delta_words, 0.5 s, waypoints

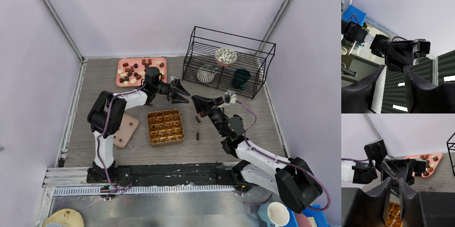R 102 675 417, -51 -26 82, 67 48 57, 13. L 67 721 447, 97 6 -24, 18 -84 52, 30. Camera 939, -1 89 45, 100 1 0

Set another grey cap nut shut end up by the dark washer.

R left 40 down 70 away 40 tipnear 18 ccw 1 tipright 18 close 13 L left 70 down 20 near 10 tipaway 21 ccw 5 tipleft 10 open 1
